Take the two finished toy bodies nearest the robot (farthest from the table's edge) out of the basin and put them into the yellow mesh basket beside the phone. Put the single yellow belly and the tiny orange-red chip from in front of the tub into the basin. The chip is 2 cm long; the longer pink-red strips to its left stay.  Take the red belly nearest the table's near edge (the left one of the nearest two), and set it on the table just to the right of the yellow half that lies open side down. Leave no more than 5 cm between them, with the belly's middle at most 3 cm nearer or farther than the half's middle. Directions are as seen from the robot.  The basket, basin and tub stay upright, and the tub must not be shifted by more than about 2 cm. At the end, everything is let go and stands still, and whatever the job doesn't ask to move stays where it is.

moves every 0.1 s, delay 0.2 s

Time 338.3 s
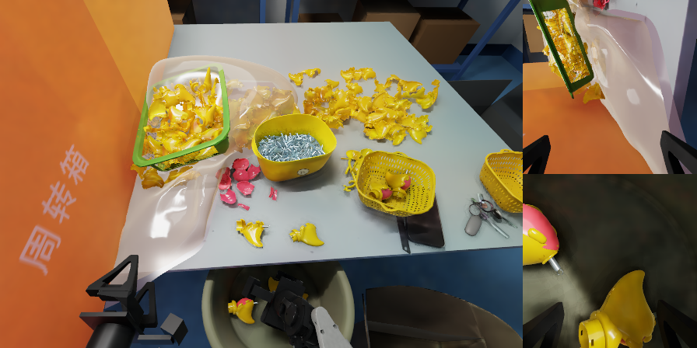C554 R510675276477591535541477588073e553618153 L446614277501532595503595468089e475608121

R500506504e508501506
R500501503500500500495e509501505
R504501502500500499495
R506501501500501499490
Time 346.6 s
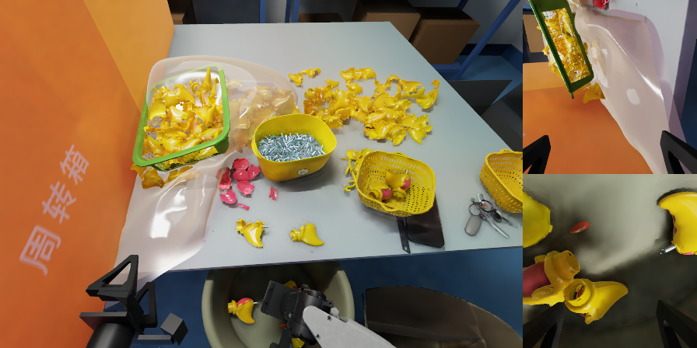C554 R517667269490598519406484530073e601608185 L446614277501532595503595468089e475608121

R508498511503482493500
R508498511503482493500
R507498512504482493500
R507498511504482493500
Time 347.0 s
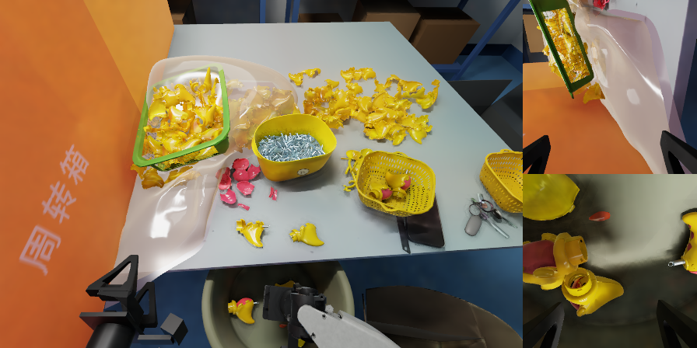C554 R518667271493598520400492503073e604605191 L446614277501532595503595468089e475608121

R507498511503482492500e516480529
R507497511503482492500e518476534
R508495514503488495500e514482525
R509492516503496498500
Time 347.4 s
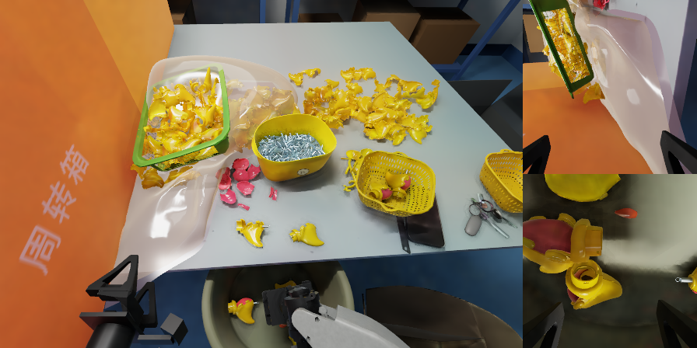C554 R518669271496598522403501477073e608601197 L446614277501532595503595468089e475608121

R507495511
R503499502
R502500500
R502500501
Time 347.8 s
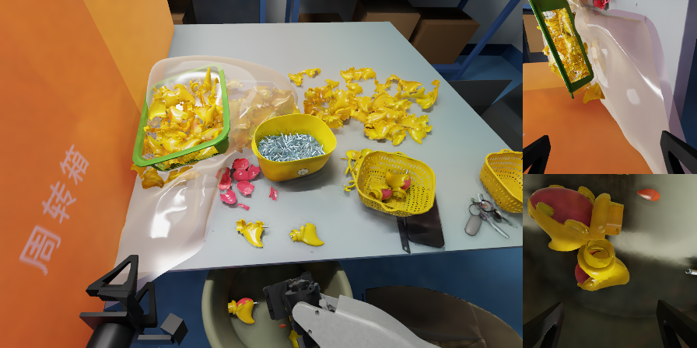C554 R519666275497597524405504470073e611597203 L446614277501532595503595468089e475608121

R502500501
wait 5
R503509501
R506517502
R506522502e503493509
R503519503e503492513
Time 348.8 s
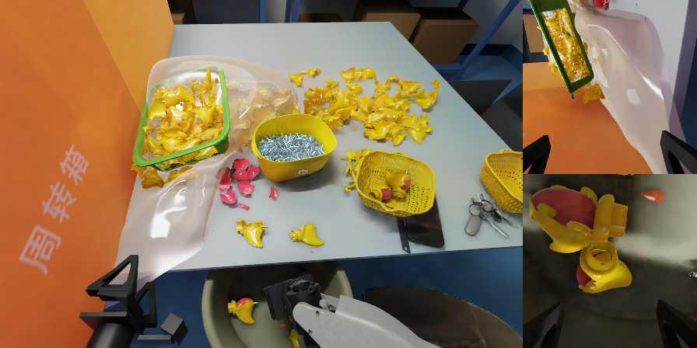C554 R520668276497597525405505470073e611597204 L446614277501532595503595468089e475608121

R502512506
R502501513
R499503508
R497506503e500494511
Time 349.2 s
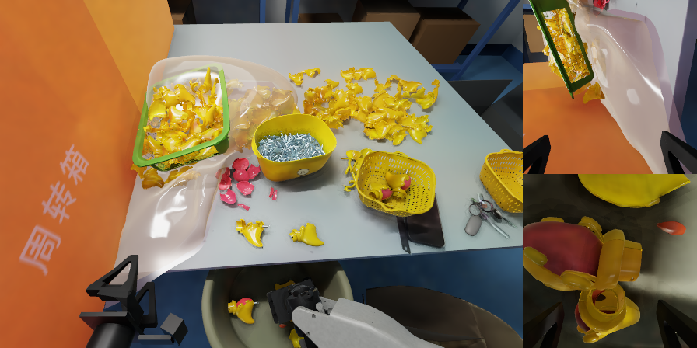C554 R522676274498597523405505469073e612595205 L446614277501532595503595468089e475608121

R497507502e500493512
R498502505
R500500509
R499504506
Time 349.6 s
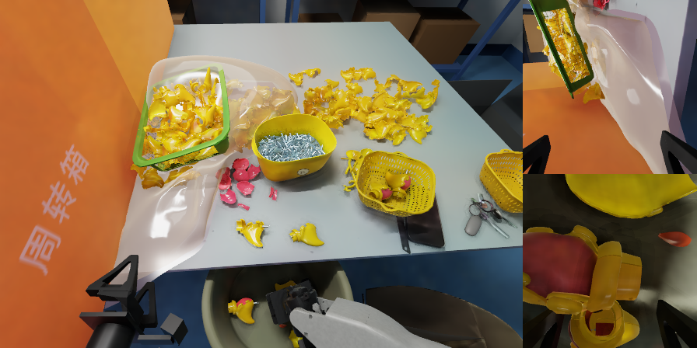C554 R522679274498597523405505469073e611594208 L446614277501532595503595468089e475608121

R498506504e499496508
R497503503501501501495e499496508
R497500503500501501495
R499499502500501500495
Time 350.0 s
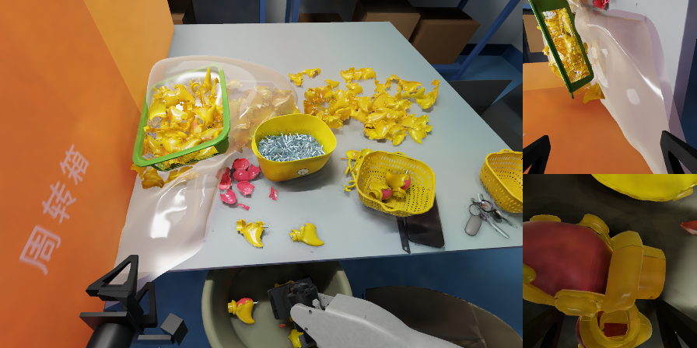C554 R523681277498597524405506470072e611593210 L446614277501532595503595468089e475608121

R498499500500500500495
R497499500500500501495
R497499500500500501495
R499500500500500500495
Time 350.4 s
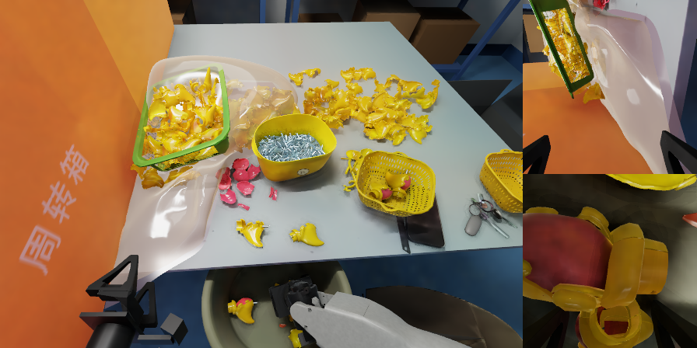C554 R523681277498597524405505470064e611592211 L446614277501532595503595468089e475608121

R499500500500500500495
R498499500500500500495
R499499500500500500495
R500500500500500500495
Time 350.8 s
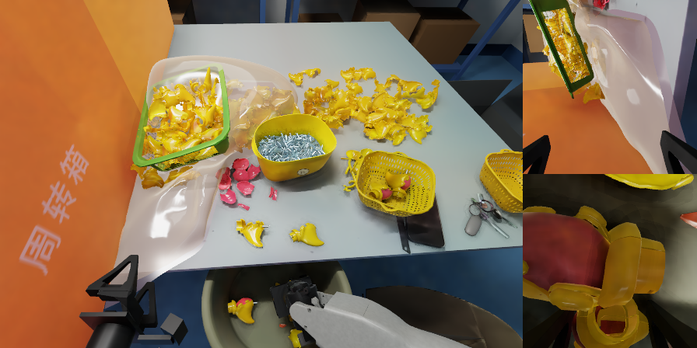C554 R522681277498597524405505470056e611592211 L446614277501532595503595468089e475608121

R500500500500500500495
R500500500500500500495
R500500500500500500507
hold
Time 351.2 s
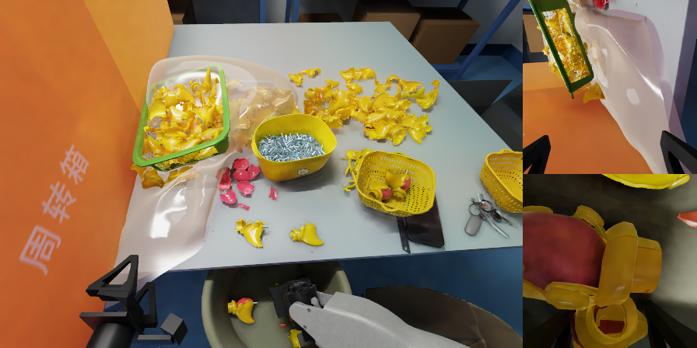C554 R522681277497597524405505470055e611592211 L446614277501532595503595468089e475608121

hold
hold
R497499501500503500500
R494496502500505500500
R487496501500508500500
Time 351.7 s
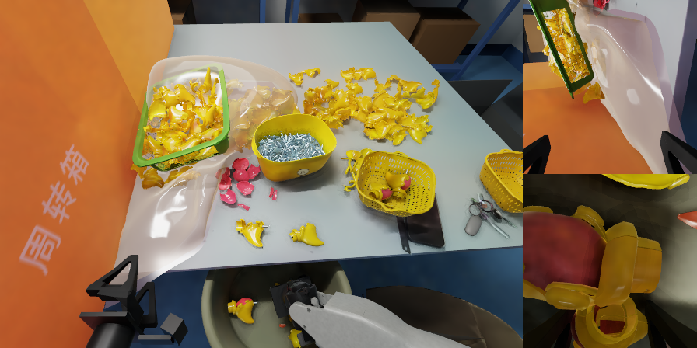C554 R522680277498597524404505471055e611593211 L446614277501532595503595468089e475608121

R484499497499509500500
R482501492498509501500
R484502489498508501500
R490502493499505500500
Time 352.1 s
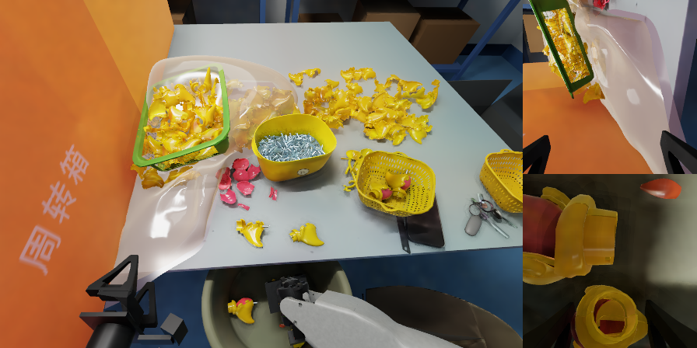C554 R518679278501597524402506482055e607595211 L446614277501532595503595468089e475608121

R494502493499503500500
R496501494499504500500
R496501493499504500500
R494501493499503500500
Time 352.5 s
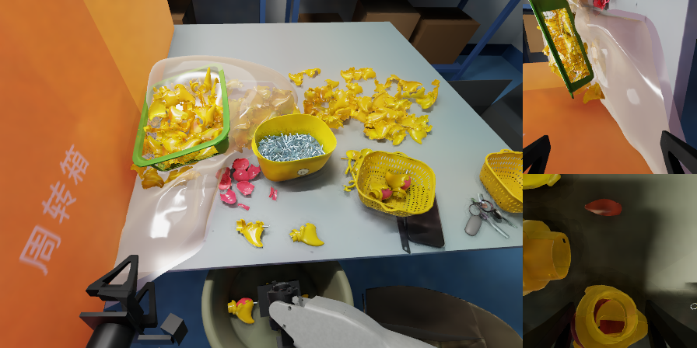C554 R514679275502597522401505488055e603598210 L446614277501532595503595468089e475608121

R494503492499503500500
R495503493499504500500
R497503495
R498502498500501500514
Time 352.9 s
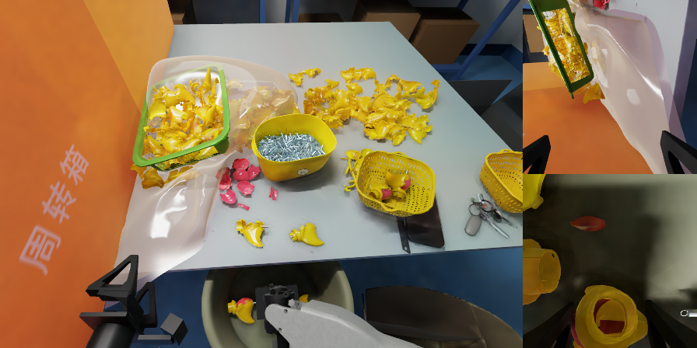C554 R513680273504598521400505493055e602599209 L446614277501532595503595468089e475608121

R500500499500500500509
R501500500500500500505
hold
hold
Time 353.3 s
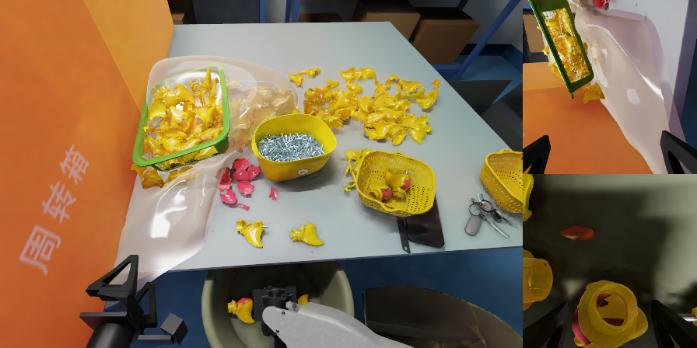C554 R512680272504598521400505494065e601599208 L446614277501532595503595468089e475608121

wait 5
R500489498
R500477497
R500468497
R500464497
R501459496500499501495
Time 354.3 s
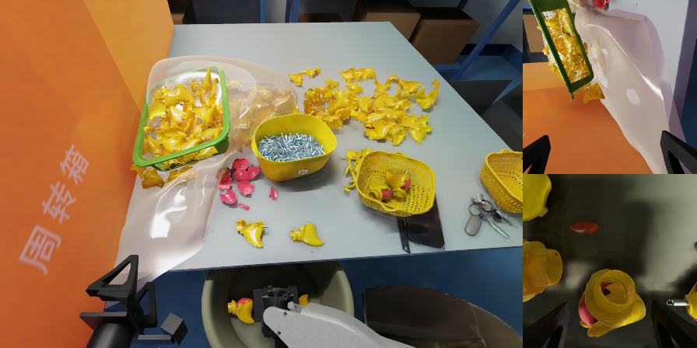C554 R512675271504598520400505495064e602599208 L446614277501532595503595468089e475608121

R501454496500498501495
R503448489499497501495
R504447481499496501495
R504460472499496501495
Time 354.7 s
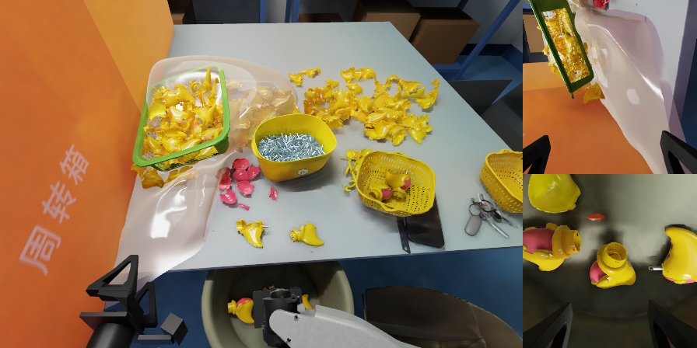C554 R512659267503598519400504494059e607596208 L446614277501532595503595468089e475608121

R506475470499497501495
R506483468499498501495
R506491477499499500495e516489501
R506494473e516488502
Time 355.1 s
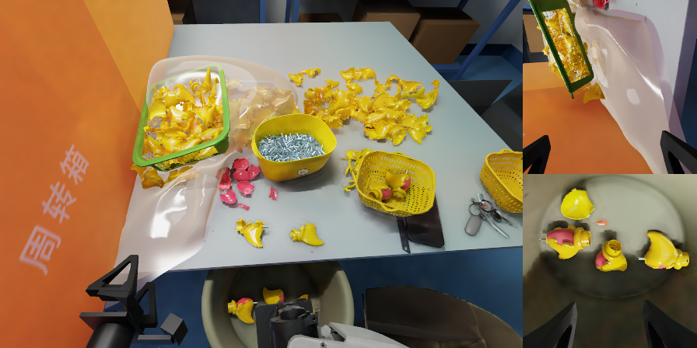C554 R513643258500598519401502489051e613593208 L446614277501532595503595468089e475608121

R506491472499499500500
R508486471500498501500
R505493477
R506499473e513491497
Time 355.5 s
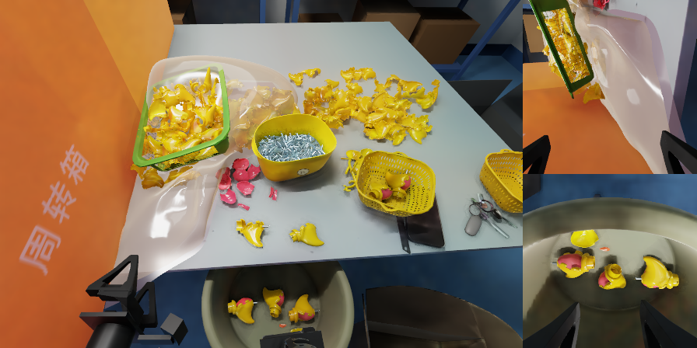C554 R515640247500599516401502487047e619590206 L446614277501532595503595468089e475608121

R507501468499499500500e515490496
R509498464499498501500
R506496481
R505504478499499500500
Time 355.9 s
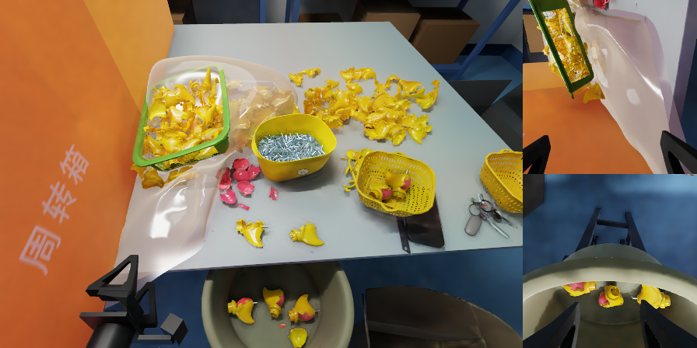C554 R518640234499599514401501485047e624588203 L446614277501532595503595468089e475608121

R504510473e508496493
R504510476498499500500e509494496
R504511490
R502512502
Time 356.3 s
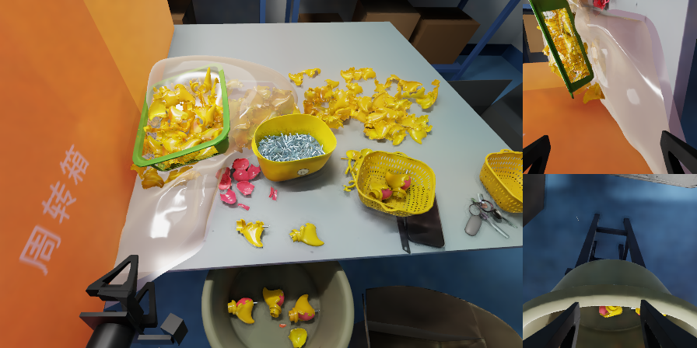C554 R520641224498599513401501483047e627587200 L446614277501532595503595468089e475608121

R502514500
R502511498
R501509498
R500508500
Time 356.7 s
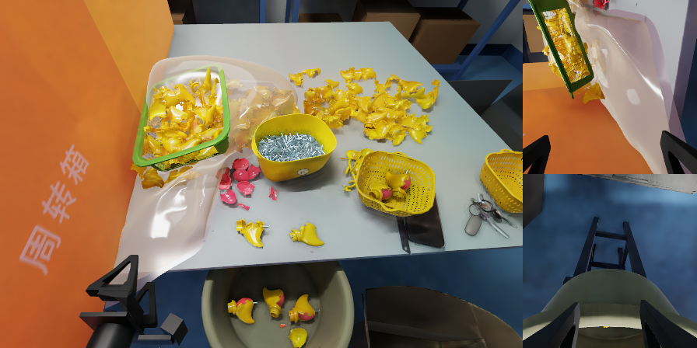C554 R520645223498599513401500483047e628586199 L446614277501532595503595468089e475608121

R500509500e501497505
R500509500e501496506
R500508502
R500504507
